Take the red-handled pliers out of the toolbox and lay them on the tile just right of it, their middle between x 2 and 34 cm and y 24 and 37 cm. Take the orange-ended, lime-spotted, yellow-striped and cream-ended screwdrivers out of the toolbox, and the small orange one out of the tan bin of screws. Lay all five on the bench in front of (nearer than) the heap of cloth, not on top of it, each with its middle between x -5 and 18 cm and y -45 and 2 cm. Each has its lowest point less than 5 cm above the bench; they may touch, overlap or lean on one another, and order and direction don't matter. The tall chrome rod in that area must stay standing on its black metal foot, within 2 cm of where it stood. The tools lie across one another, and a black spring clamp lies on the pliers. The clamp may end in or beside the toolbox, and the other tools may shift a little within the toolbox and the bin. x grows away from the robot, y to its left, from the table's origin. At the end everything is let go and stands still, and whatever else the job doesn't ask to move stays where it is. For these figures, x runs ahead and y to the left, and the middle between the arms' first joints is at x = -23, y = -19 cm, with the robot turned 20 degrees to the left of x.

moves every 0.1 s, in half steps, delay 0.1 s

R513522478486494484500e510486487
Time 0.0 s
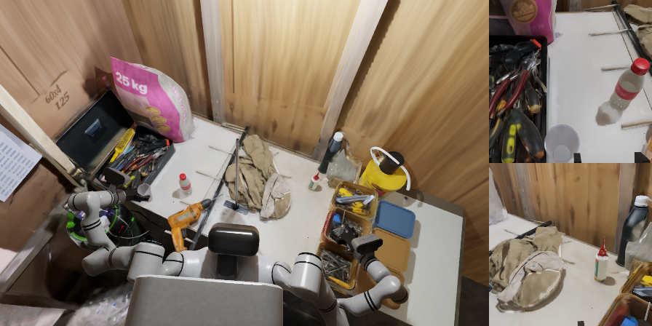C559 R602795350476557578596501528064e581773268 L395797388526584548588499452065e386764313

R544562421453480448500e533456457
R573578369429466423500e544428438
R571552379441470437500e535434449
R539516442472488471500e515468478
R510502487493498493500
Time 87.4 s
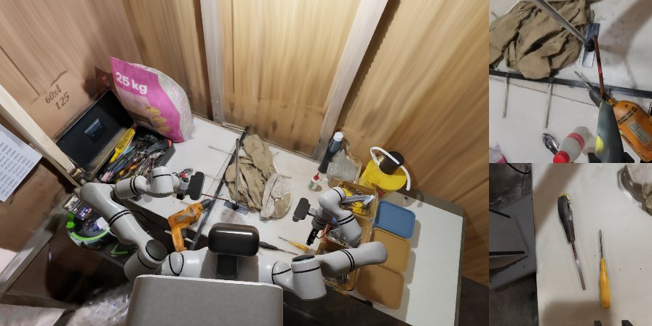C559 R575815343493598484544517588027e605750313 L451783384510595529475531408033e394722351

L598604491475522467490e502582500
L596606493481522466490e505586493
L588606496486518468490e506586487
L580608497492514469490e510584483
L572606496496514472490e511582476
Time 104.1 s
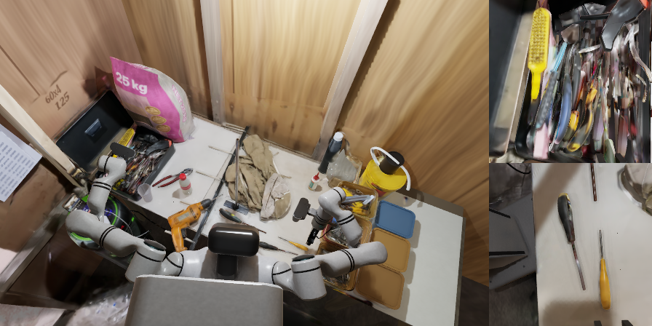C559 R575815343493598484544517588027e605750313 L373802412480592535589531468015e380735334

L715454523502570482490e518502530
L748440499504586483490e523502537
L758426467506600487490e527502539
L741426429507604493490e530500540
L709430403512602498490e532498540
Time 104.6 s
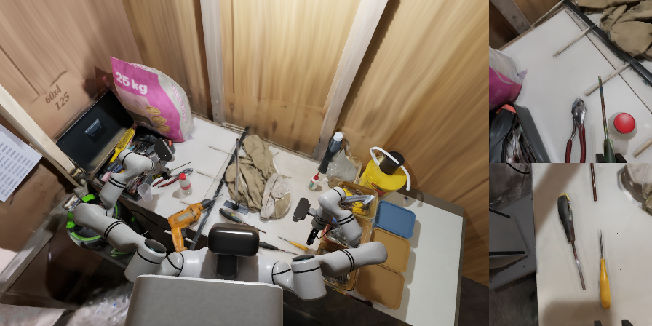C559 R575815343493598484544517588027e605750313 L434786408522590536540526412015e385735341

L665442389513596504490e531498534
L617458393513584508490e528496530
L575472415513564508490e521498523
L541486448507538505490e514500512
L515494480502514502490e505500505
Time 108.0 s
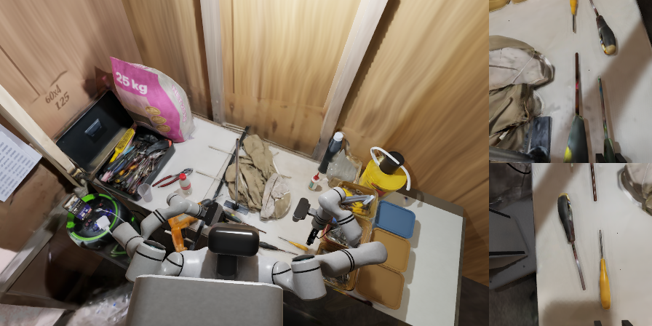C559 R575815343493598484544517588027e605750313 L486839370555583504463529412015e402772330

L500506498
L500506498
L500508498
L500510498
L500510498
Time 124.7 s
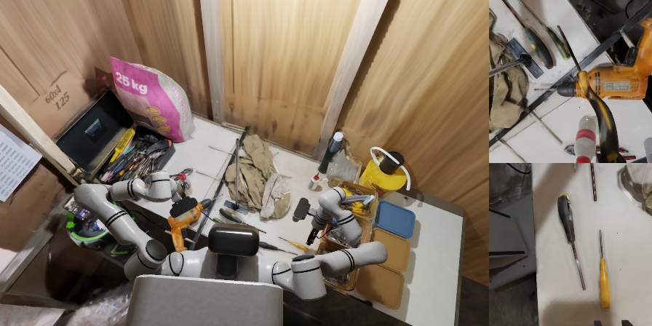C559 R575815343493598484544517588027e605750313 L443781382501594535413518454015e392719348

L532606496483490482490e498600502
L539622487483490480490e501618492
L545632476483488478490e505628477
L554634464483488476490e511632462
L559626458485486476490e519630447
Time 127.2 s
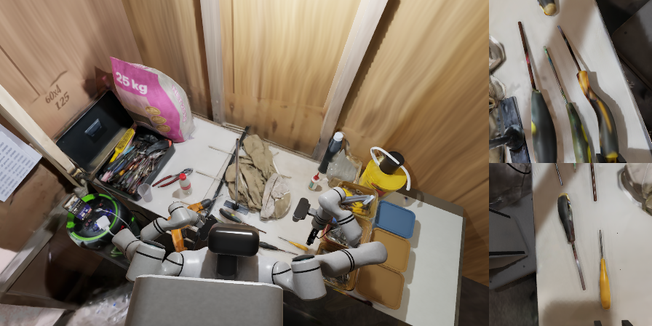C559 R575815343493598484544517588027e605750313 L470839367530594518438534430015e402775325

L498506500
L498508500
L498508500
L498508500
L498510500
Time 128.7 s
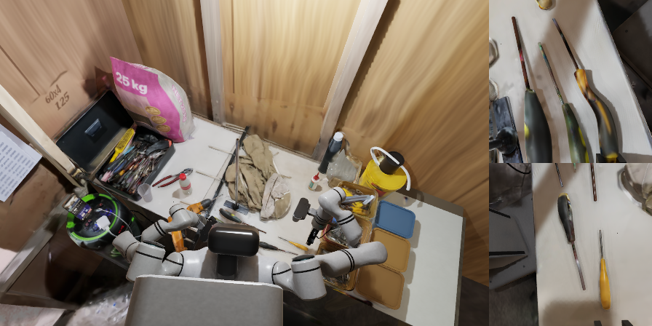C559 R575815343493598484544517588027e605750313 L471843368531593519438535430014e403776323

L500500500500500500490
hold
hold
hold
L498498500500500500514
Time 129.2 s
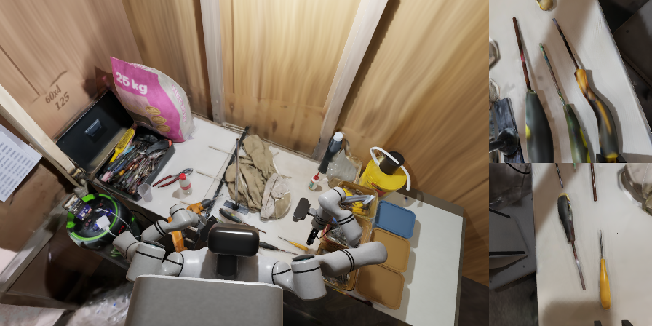C559 R575815343493598484544517588027e605750313 L471843367531593519437535430014e402776323

L498496500500500500511
L494482497500500500508
L487468496
L490442499
L494420501
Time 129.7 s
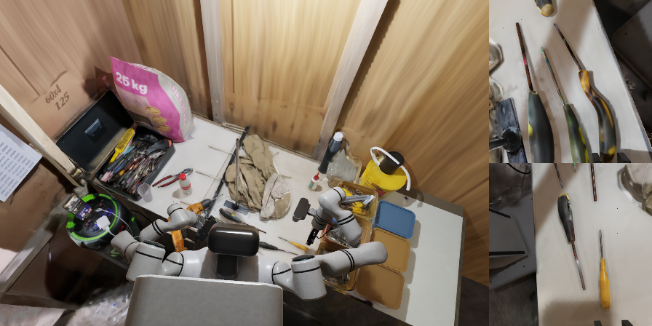C559 R575815343493598484544517588027e605750313 L469837366531593518438534429024e401774325

L494410501
L488412500
L482414498
L479414497
L488450500
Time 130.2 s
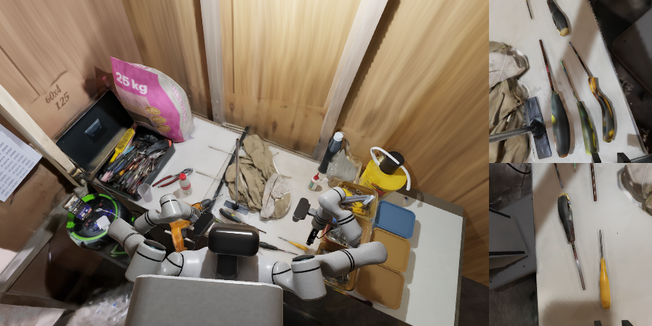C559 R575815343493598484544517588027e605750313 L466814365532593518438535429024e400767334

L496486503
hold
hold
hold
hold
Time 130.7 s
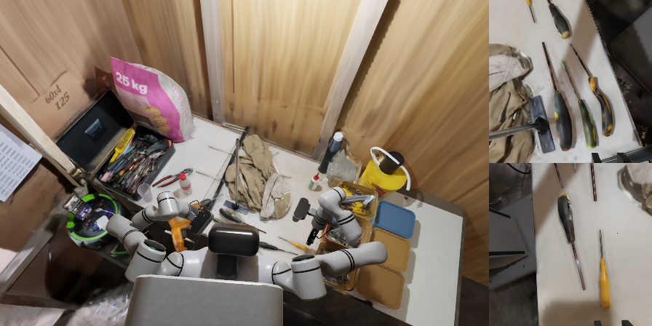C559 R575815343493598484544517588027e605750313 L466812365531593519437535430024e399765337

hold
hold
hold
hold
hold
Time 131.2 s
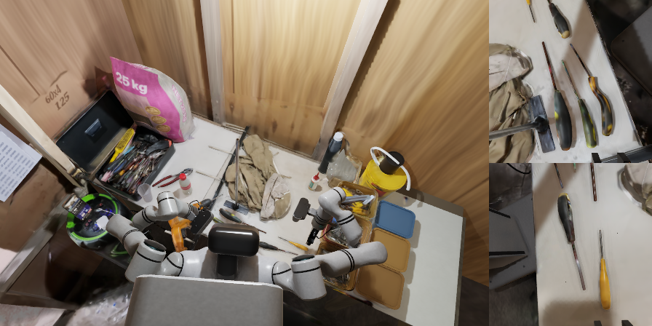C559 R575815343493598484544517588027e605750313 L466812365531593519437535430024e399765337

hold
hold
hold
hold
hold
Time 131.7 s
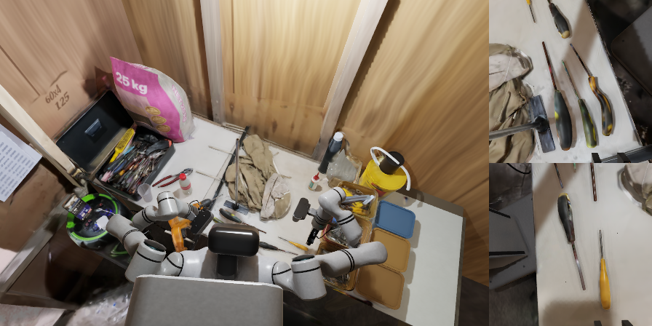C559 R575815343493598484544517588027e605750313 L466812366531593519437535430024e399765337

done
